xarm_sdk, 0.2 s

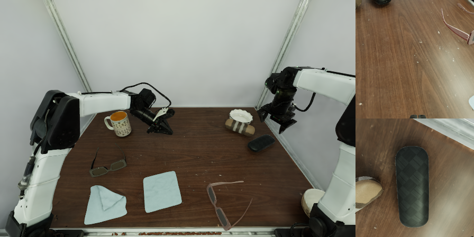R 384 -423 152, 6 -16 -99, -89 -45 2, 87. L 364 38 130, -23 -80 -55, -96 27 1, 0. Camera -87 6 580, 77 0 -63, -1 -100 0
right.set_servo_cartesian([383.9, -422.7, 151.6, 178.8, -9.5, -63.2])
right.set_gripper_position(786)
left.set_servo_cartesian([364.0, 38.4, 130.3, 178.6, -56.7, -104.6])
left.set_gripper_position(0)

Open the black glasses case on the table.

right.set_gripper_position(778)
left.set_servo_cartesian([359.0, 32.5, 140.6, 177.7, -59.0, -105.5])
